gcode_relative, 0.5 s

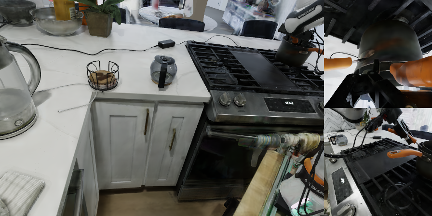R 329 -685 186, -7 -64 -76, 99 -11 0, 60. Camera 209 635 461, 45 -64 -62, -74 -66 14

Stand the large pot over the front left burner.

G91 G1 X0.6 Y3.7 Z23.6 A0.0 B0.0 C0.0 S59.5
